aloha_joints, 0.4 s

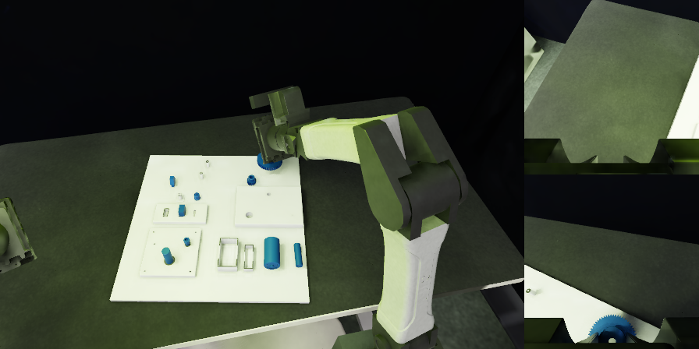R joints 13 110 70 0 -1 0, 481 -136 60, 74 18 -65, 23 -97 -1, 30. L joints 19 57 51 -43 0 0, 237 330 157, 62 21 -76, 32 -95 0, 31. Camera -115 1 703, 64 -13 -76, -19 -98 0
[0.325, 0.993, 0.884, -0.758, 0.002, 0.006, 0.41, 0.227, 1.928, 1.224, -0.008, -0.015, 0.006, 0.40]

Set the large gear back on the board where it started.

[0.325, 0.993, 0.884, -0.758, 0.002, 0.006, 0.41, 0.225, 1.977, 1.188, 0.058, -0.011, -0.001, 0.00]
